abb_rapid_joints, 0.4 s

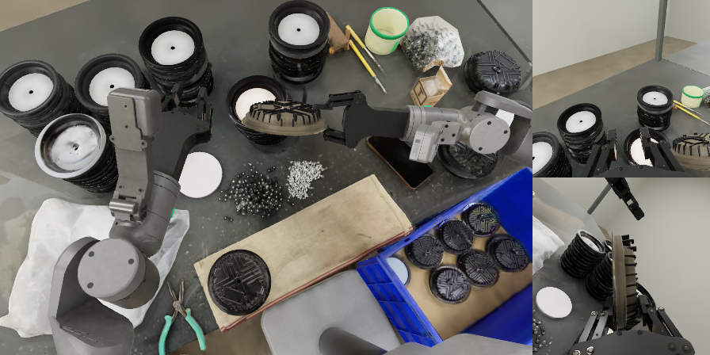R joints 70 62 -71 -111 38 -6 12, 483 -27 295, 49 87 0, 62 -35 70, 29. L joints -81 65 55 -109 -98 36 11, 554 152 375, 81 -55 -17, -56 -83 1, 29. Camera 267 159 790, 30 -12 -95, -41 -91 -1
T_ROB_R: MoveAbsJ [70.0,62.4,-71.0,-111.0,38.3,-5.8,11.8], vmax, fine, tool0;
T_ROB_R: g_MoveTo 28.8;
T_ROB_L: MoveAbsJ [-80.6,65.2,55.3,-109.0,-97.9,35.8,10.9], vmax, fine, tool0;
T_ROB_L: g_MoveTo 29.1;

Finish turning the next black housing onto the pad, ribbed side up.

T_ROB_R: MoveAbsJ [73.2,63.0,-74.0,-111.1,-5.4,-11.9,2.5], vmax, fine, tool0;
T_ROB_R: g_MoveTo 0.0;
T_ROB_L: g_MoveTo 29.7;
